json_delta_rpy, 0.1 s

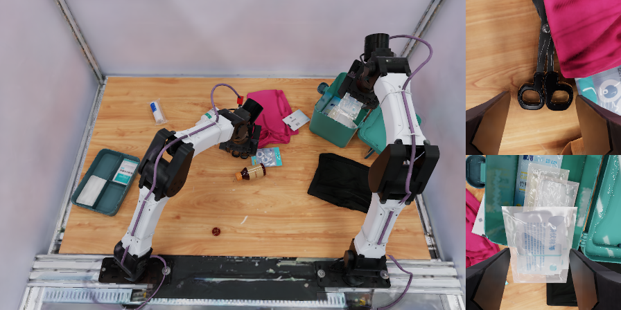R 473 -330 211, 52 -15 -84, -45 -88 -12, 64. L 402 14 21, 39 -10 -91, -21 -98 1, 72. Camera -170 18 979, 50 2 -87, 2 -100 -1

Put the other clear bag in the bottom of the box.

{"right": {"position": {"x": 8.0, "y": 0.2, "z": -4.6}, "rotation": {"roll": 0.0, "pitch": 0.6, "yaw": -1.0}, "grip": 0.26}, "left": {"position": {"x": -0.1, "y": 0.1, "z": 3.0}}}
